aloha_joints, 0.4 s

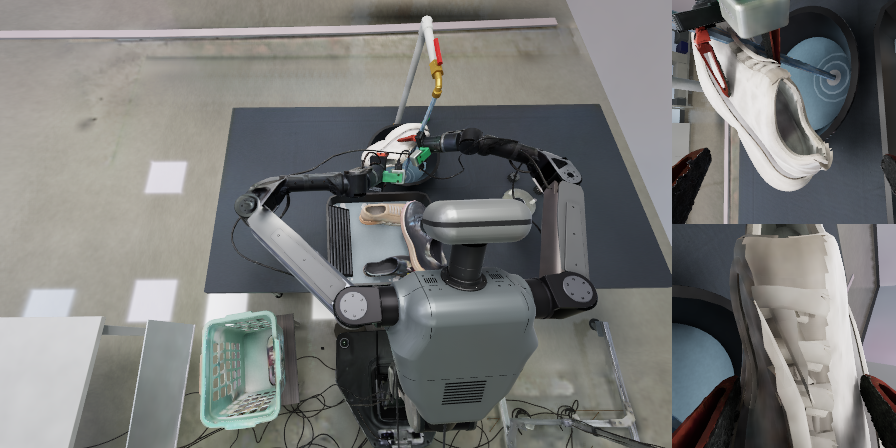R joints 34 151 -88 -6 -31 -82, 577 -4 241, 33 75 -57, 40 43 81, 60. L joints -43 134 -44 42 59 4, 452 95 300, 57 -51 -65, -72 6 -69, 91. Camera -67 288 1166, 36 -2 -93, -6 -100 0
[-0.752, 2.333, -0.760, 0.729, 1.029, 0.064, 1.00, 0.591, 2.643, -1.540, -0.098, -0.546, -1.429, 0.65]

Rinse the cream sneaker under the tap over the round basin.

[-0.752, 2.333, -0.760, 0.729, 1.029, 0.064, 1.00, 0.524, 2.541, -1.409, 0.046, -0.390, -1.161, 0.21]
